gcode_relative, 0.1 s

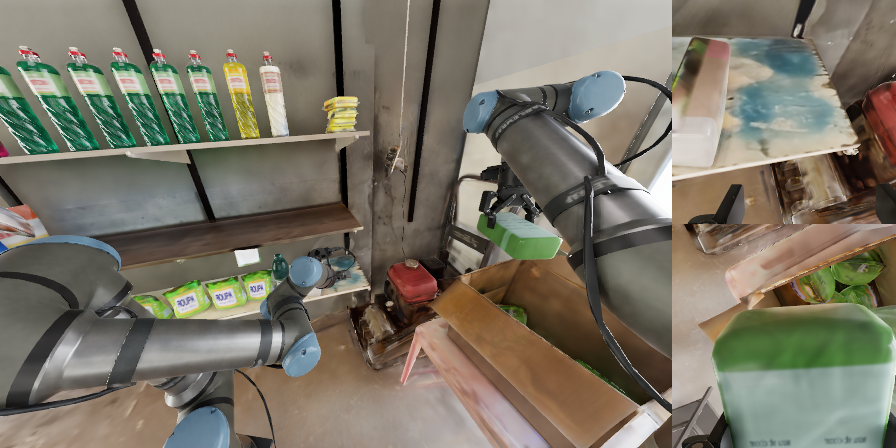R 414 -425 494, -24 0 -97, 0 -100 0, 87. L 475 86 234, 71 -12 -70, 8 -96 25, 87. Camera -101 -26 761, 89 14 -43, 12 -99 -7

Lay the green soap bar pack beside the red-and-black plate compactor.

T1 G91 G1 X0.0 Y0.0 Z0.0 A0.0 B0.0 C0.0 S47.6
T2 G91 G1 X-1.2 Y-45.6 Z25.1 A-6.5 B-1.6 C-0.6 S87.3
